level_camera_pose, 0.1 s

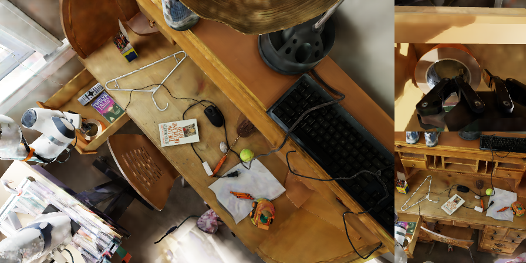R -590 1050 131, 6 100 6, -68 0 74, 41. Camera 1091, 0 100 8, 100 0 0
R352763283506600506432500574041

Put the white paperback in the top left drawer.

R353760282506600506432500574042
